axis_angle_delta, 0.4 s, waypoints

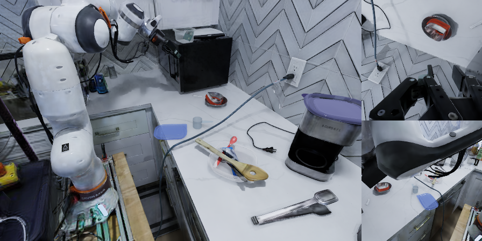R 543 342 292, 61 -41 -67, 15 90 -41, 35. Camera 125 -547 544, 35 75 -56, 89 -45 -4

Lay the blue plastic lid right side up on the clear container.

position: -8.6 -5.8 -12.9; rotation: -0.98 0.10 0.15 30.6; gripper: 3.5
